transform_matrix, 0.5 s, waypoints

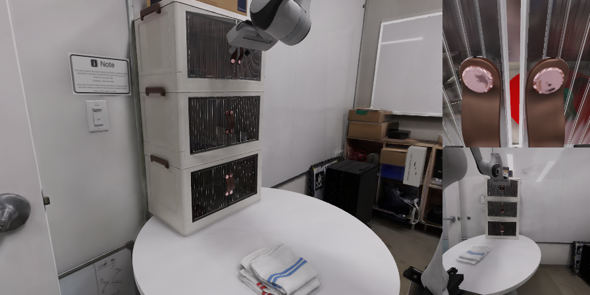R 667 -72 674, 85 0 -53, 0 -100 0, 66. Camera 42 605 532, 71 -66 -23, -68 -73 -1
matrix: 0.530 -0.002 0.848 0.667 0.000 -1.000 -0.002 -0.072 0.848 0.001 -0.530 0.674; gripper: 0.066

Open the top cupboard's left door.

matrix: 0.530 0.001 0.848 0.654 0.000 -1.000 0.001 -0.060 0.848 -0.001 -0.530 0.674; gripper: 0.050
